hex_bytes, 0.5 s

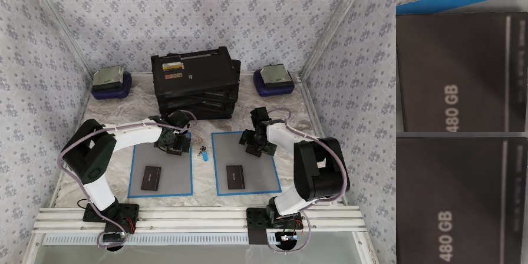R 248 827 404, 9 97 22, 91 1 -41, 92. L -110 825 408, 5 97 24, 98 -1 -18, 93. Camera 853, -1 87 50, 100 1 0

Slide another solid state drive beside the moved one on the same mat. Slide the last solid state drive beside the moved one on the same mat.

7DD8008A08008008000007D67F889D8118057F1000
